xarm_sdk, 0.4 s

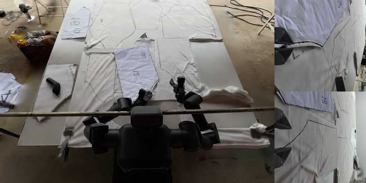R 555 -291 82, 88 1 -47, 1 -100 0, 43. L 461 -73 23, 73 -44 -52, -51 -86 1, 9. Camera -194 37 1166, 51 0 -86, -1 -100 0
right.set_servo_cartesian([554.9, -290.9, 82.1, 179.6, -62.0, 0.8])
right.set_gripper_position(337)
left.set_servo_cartesian([460.6, -72.9, 23.0, 179.2, -58.8, -30.0])
left.set_gripper_position(69)

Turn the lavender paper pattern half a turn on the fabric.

right.set_servo_cartesian([554.7, -290.7, 81.9, 179.5, -61.9, 0.9])
right.set_gripper_position(349)
left.set_servo_cartesian([444.3, -17.9, 33.7, 180.4, -59.9, -45.7])
left.set_gripper_position(0)
